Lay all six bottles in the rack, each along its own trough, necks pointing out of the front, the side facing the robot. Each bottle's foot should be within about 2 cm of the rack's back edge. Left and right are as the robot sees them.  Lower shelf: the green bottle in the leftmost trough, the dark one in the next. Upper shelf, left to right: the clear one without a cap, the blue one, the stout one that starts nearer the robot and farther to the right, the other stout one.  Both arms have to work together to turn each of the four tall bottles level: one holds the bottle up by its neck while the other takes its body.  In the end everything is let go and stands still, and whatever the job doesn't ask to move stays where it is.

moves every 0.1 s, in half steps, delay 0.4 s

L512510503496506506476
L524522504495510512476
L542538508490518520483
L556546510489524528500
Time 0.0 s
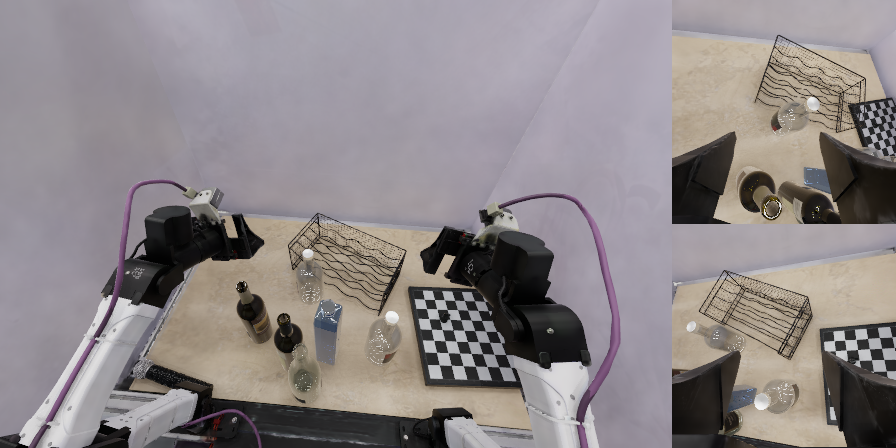C546 R559617342492541591597526497088 L445628360539539584590466473088

L562552512489528532500
L562548512491528536500
L543522510498522528500
L543516510502520526500
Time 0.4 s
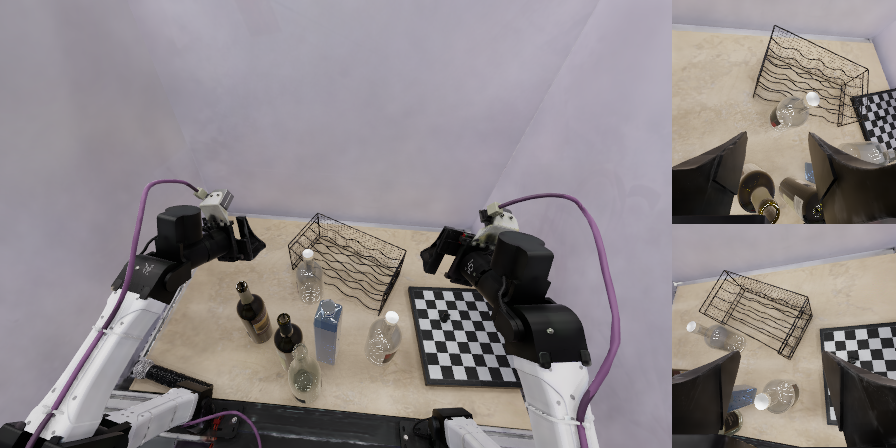C546 R559617342492541591597526497088 L448631360541543581590468471064

L546518511502522526500
L544514512502520523500
L552526515501522524500
L545530516501520524500
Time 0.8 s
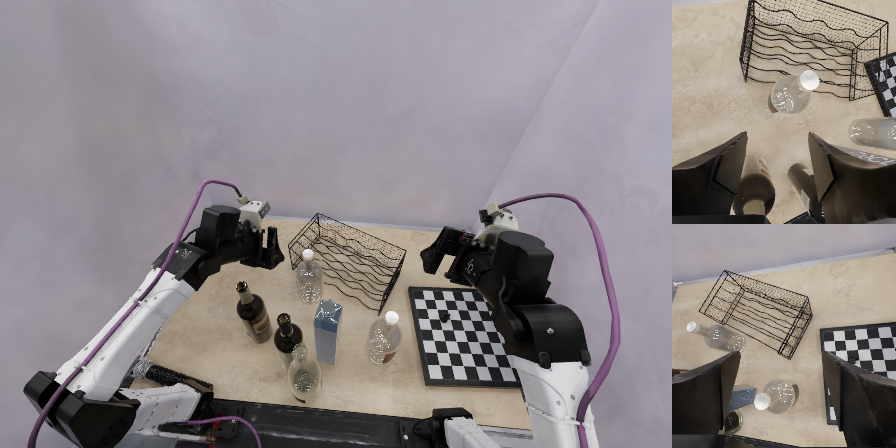C546 R559617342492541591597526497088 L459645362544559568589479460064

L541518516502518521500
L539514516504516518500
L531510518504514513500
L528506517505512511500
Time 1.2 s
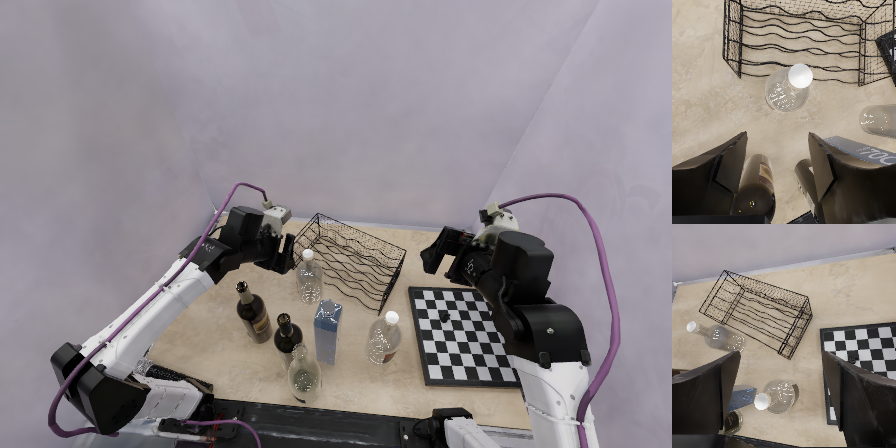C546 R559617342492541591597526497088 L466652363543566561587488451064

L528500520506510508500
L525494523509508505500
L523488524510504502500
L519482526511504499500
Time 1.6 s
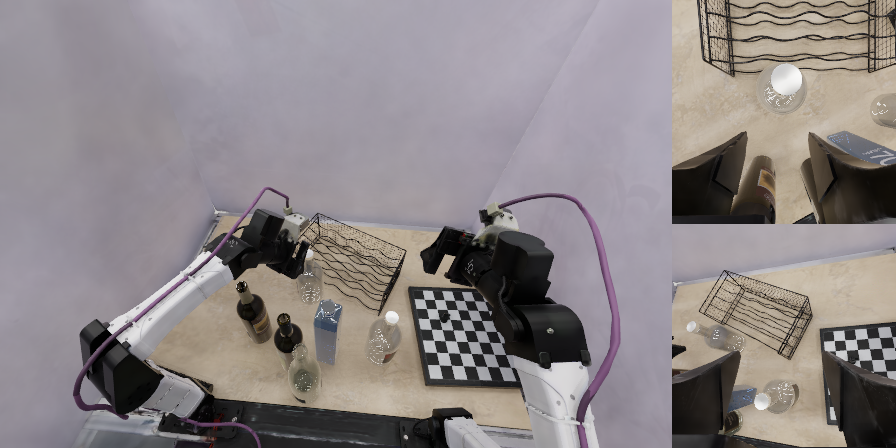C546 R559617342492541591597526497088 L471658363542572556584494446064

L519482526512502497500
L520482528511502495500
L520482528511502495500
L519482524511502495500
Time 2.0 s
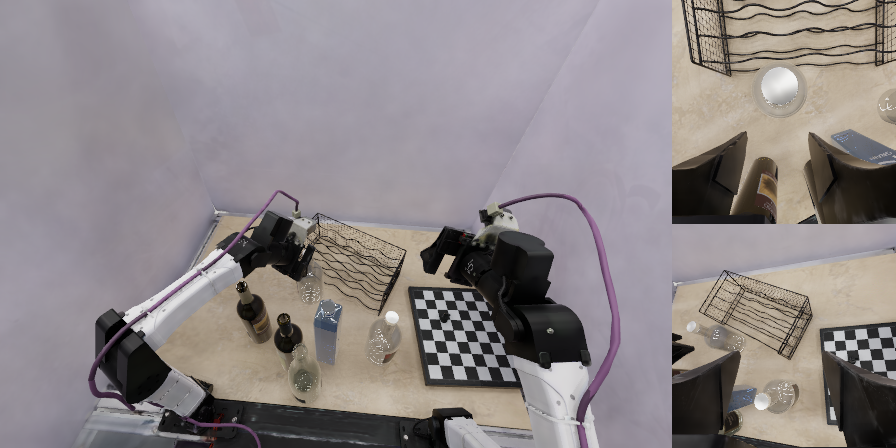C546 R559617342492541591597526497088 L474663365539575553582497443064

L517482521509502496500
L514478515510502497500
L512478514510502497500
L511478513508502498500
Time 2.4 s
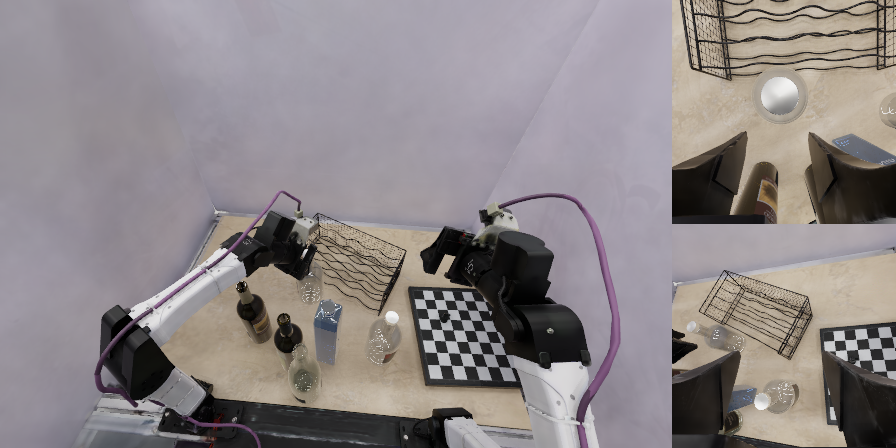C546 R559617342492541591597526497088 L475665367540575553582497443064

L512478512507502496500
L512480510507502496500
L509482509505502497500
L505486506
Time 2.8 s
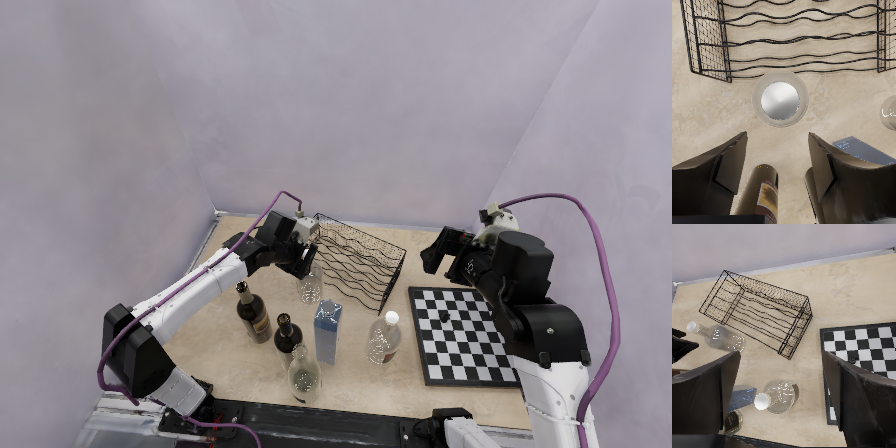C546 R559617342492541591597526497088 L475665367540574554582497443064

L502492504
hold
L499504498
L499504498
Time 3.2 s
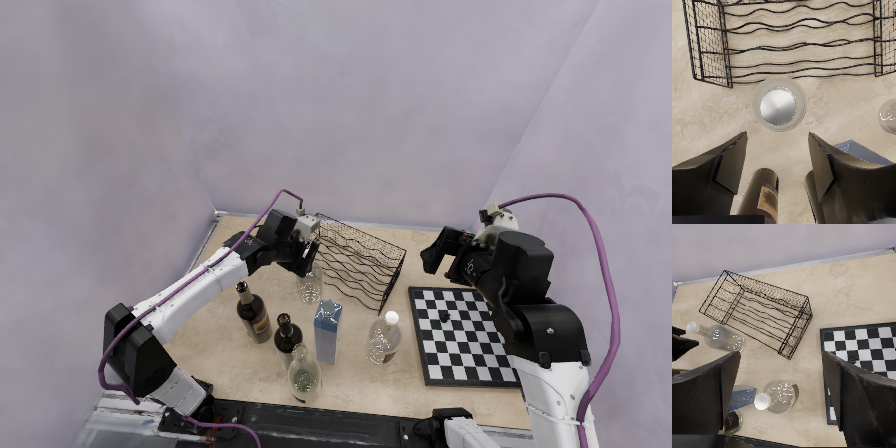C546 R559617342492541591597526497088 L477663369541572555582498442064

L499504498
L499504498
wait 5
L508520512
L519538526
L529552537
L534558541
L530548539
L527536533507500496500
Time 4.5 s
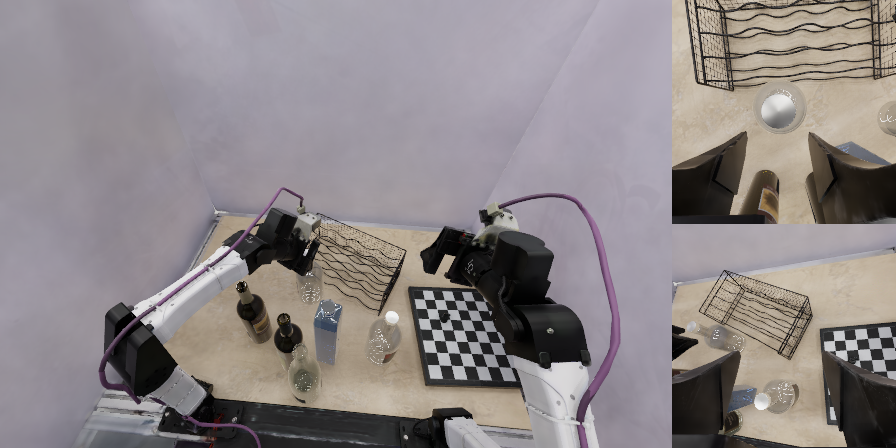C546 R559617342492541591597526497088 L477663370541572556581498442064

L519526526507500496500
L516520519505500497500
L507520510
L502520504
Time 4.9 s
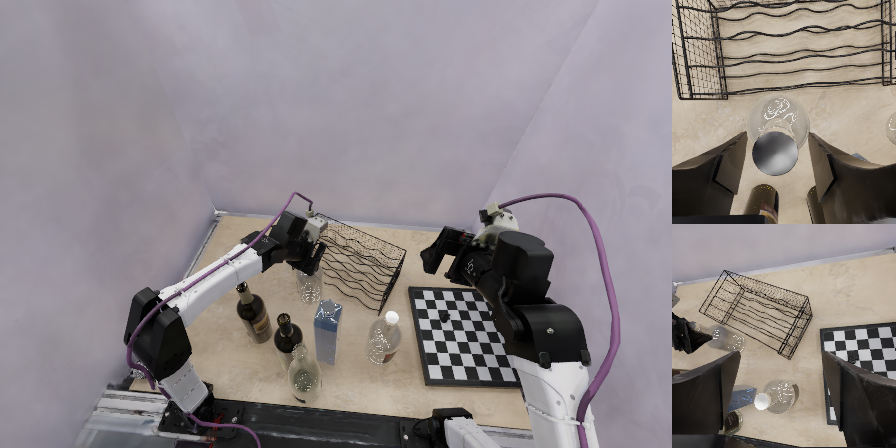C546 R559617342492541591597526497088 L481671375541574554581498442064

L498514496
L494508492
R481502503499492498476 L494508492498498501460
R462504503499486498476 L494508492498498501460
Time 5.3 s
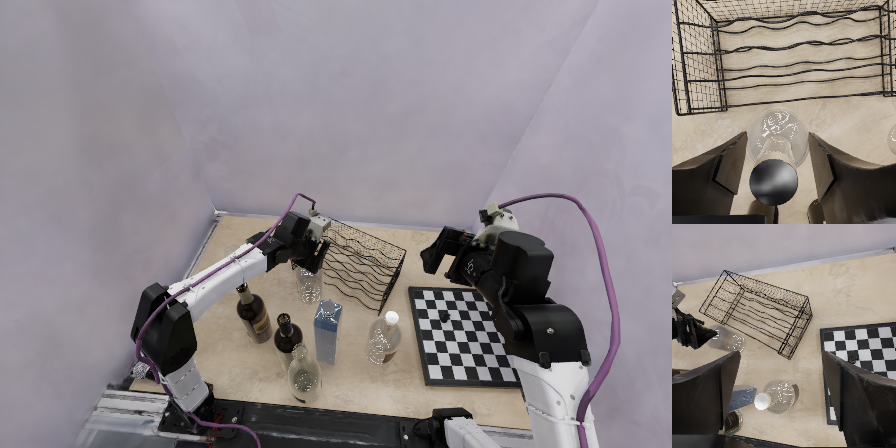C546 R559617342492541591597526497088 L484672378542571556581498442064

R434508506498476496482 L494508492500498500460
R414510506499468494500 L494508492498500501470
R437506508500478496500 L494508492498500501471
R440504509502480495500 L494508492498500501471
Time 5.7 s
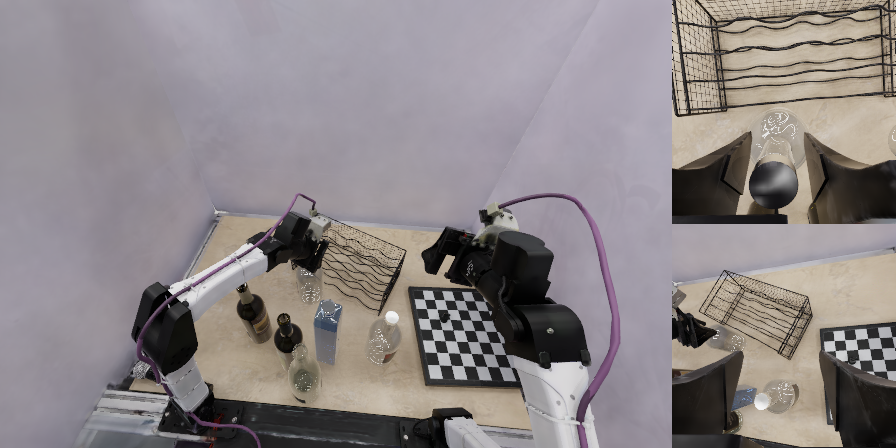C546 R559617342491541591597526498074 L484673378542571556581498442042

R436500509505478493500 L494508492
R427498509507476492500 L496508491
R417500507507472492500 L496508493
R419500511507474492500 L497508495
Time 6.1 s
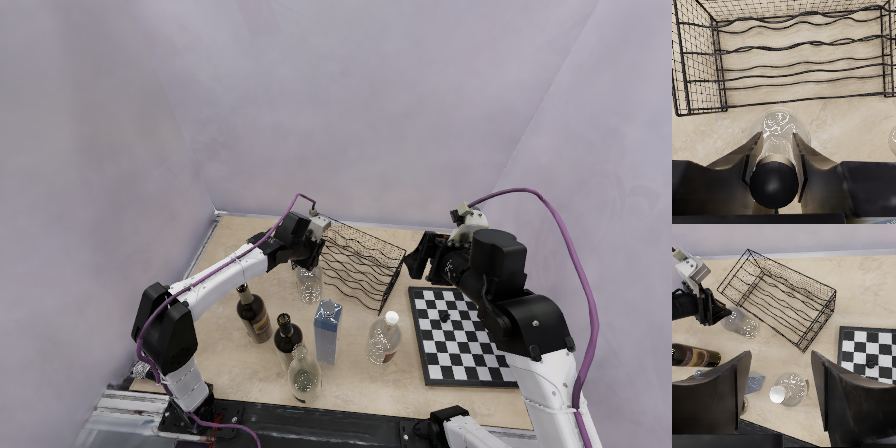C546 R547620342478544587596525512064 L484673378542571556581498442030

R413500509507474492500 L497508495
R410500506510472493500 L497500495
R409496505512472492500 L497490495
R410492502513472494500 L497482495
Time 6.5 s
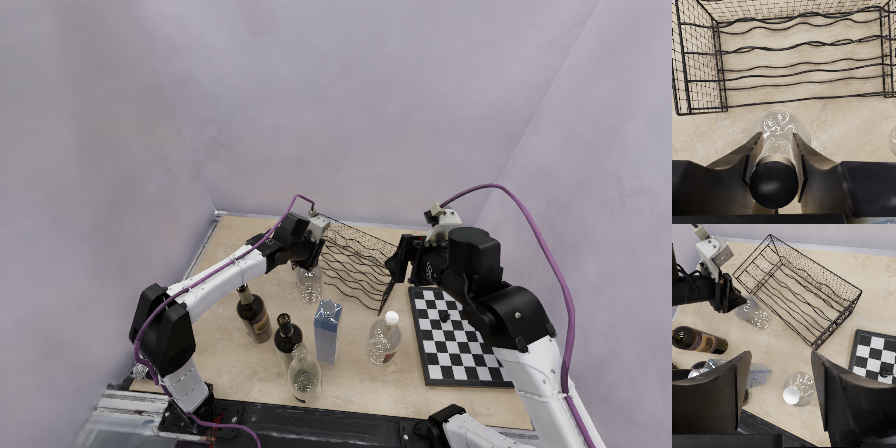C546 R535622341466546582594523526064 L484672378542570557581499442030

R436488507512482497500 L497482495
R436488505512482497500 L497464495
R430482503514482497500 L499446498
R413482496517476498500 L500430500
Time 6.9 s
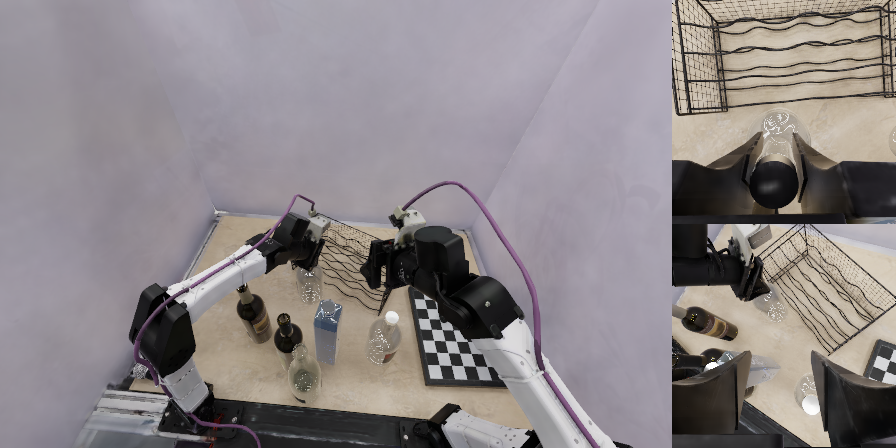C546 R520626340455549575589519541064 L484672378542570557581499442030

R429478501515480499500 L506428508
R432476502516482501500 L499418521510498493490
R429474501516482501500 L491406531514496488490
R411476495516476501500 L480394541516494488490
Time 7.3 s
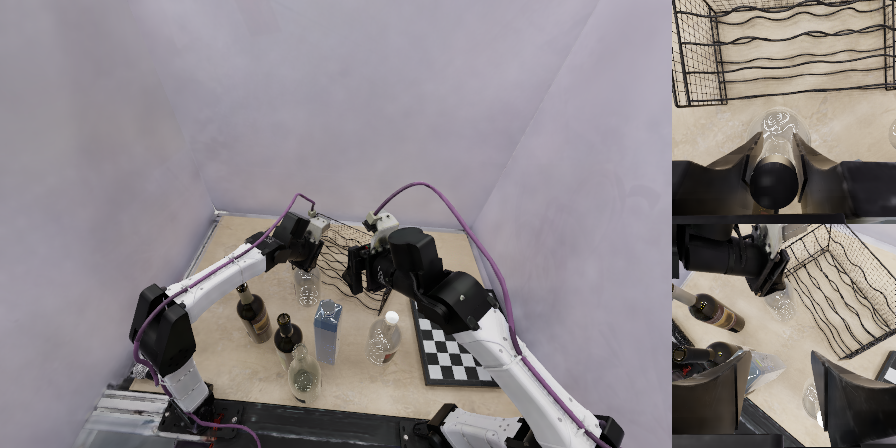C546 R510629339449551569584516551064 L482672376540575554581499442030

R428474498517480503500 L489394546521494483490
R428480499516482501500 L477390558523492482490
R427480496517480503500 L470392561525492483490
R411484490517476503500 L459386562525494483490
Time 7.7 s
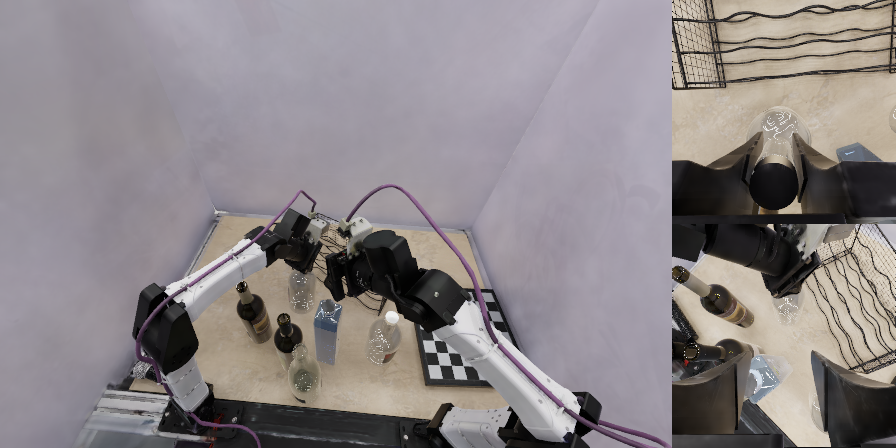C546 R499632337443553563578513561064 L479672372535581547582498442030

R427482496515482504500 L473392558527496482490
R427484496513482505500 L465396560527496482490
R424480495514482506500 L460400560525496483490
R408482489516478506500 L447398564525494483490
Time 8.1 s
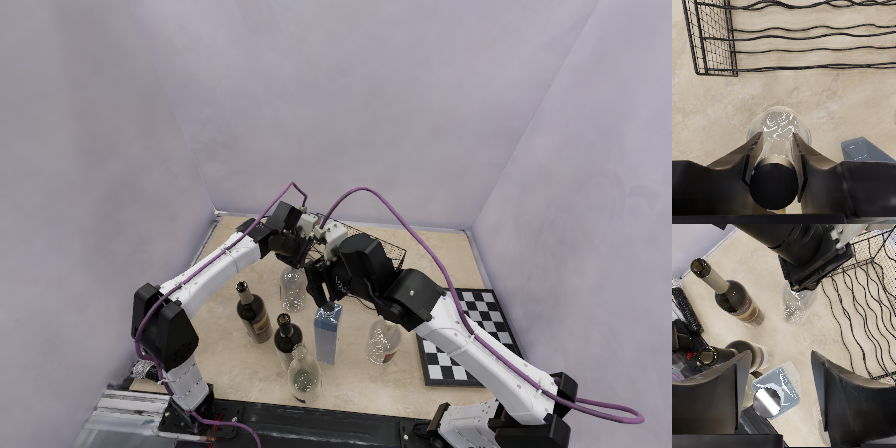C546 R488635335438553557572509569064 L472669374532583547585498447030

R424480490514482506500 L463398560528496484490
R425488492513482505500 L456404566529496486490
R427490496513484505500 L453412568530496488490
R414490493514482506500 L443414570527494487490
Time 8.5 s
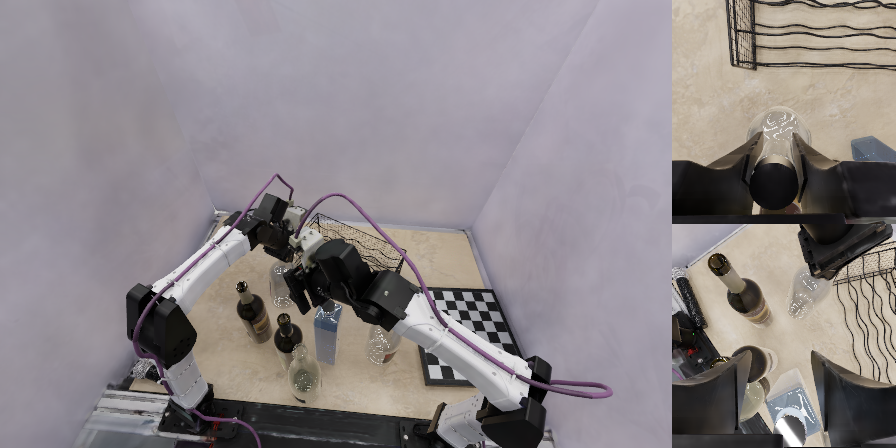C546 R478639333435555552565506576064 L463667378529583547587497452030

R428488493512484507500 L458416565529496486490
R436494496510486506500 L451414568531496490490
R440492500511488508500 L450416571533496490490
R433494499511488508500 L442414577534496488490
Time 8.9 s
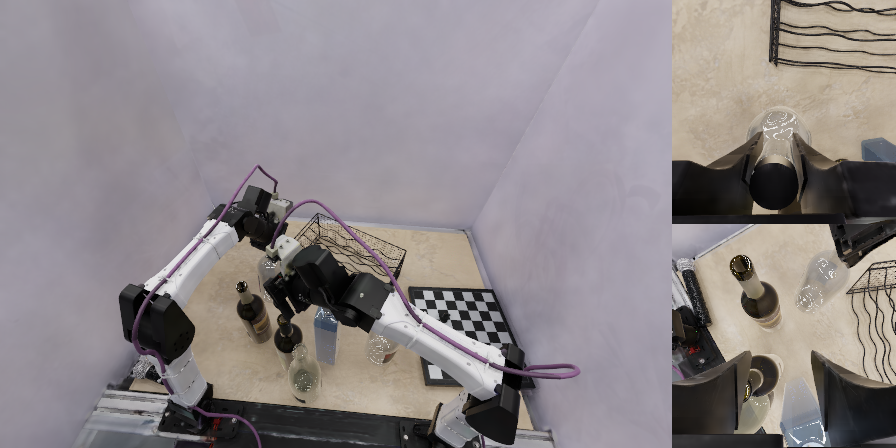C546 R468643331432556547559503581064 L453665382527584548590496457030

R441490498511488508500 L458414569534498488490
R446488504509492509500 L449416574535496490490
R453478514510494511500 L446418576536496491490
R452474519511496513500 L436418583538496490490
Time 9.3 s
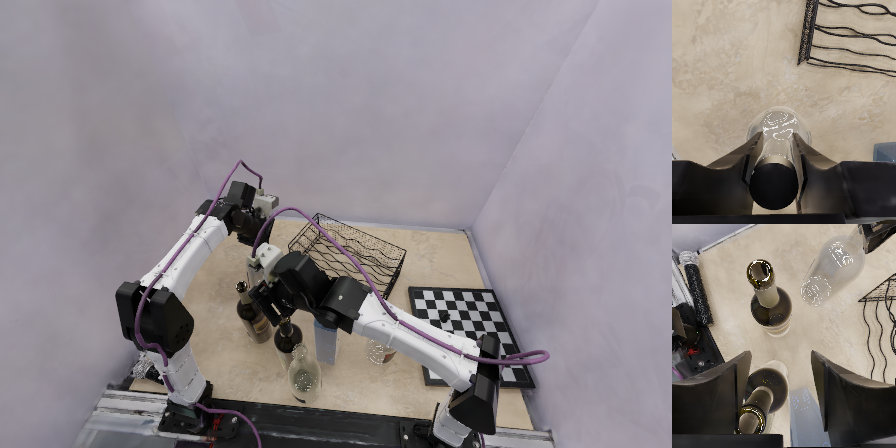C546 R461649330431557544554501584064 L443665386524584549592496462030

R459472516509496513500 L454416574538498490490
R469472510508498512500 L447420577539498494490
R478466506508498512500 L449418578542500495490
R482460504508498512500 L448416581544500494490
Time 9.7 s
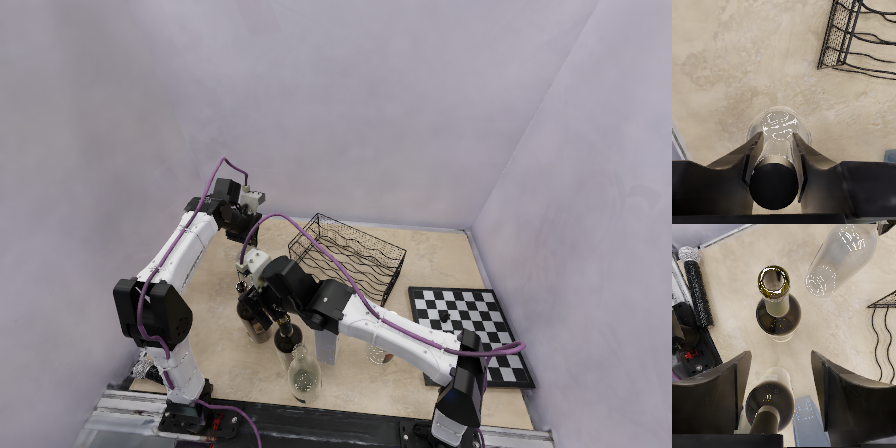C546 R455653331431558542552499586064 L433666390522584550594495467030

R482462504508498512500 L461412579544500494490
R482464504507498510500 L462412577545500496490
R484466503507498510500 L470410575543502497490
R487478500505498506500 L477410571543502497490
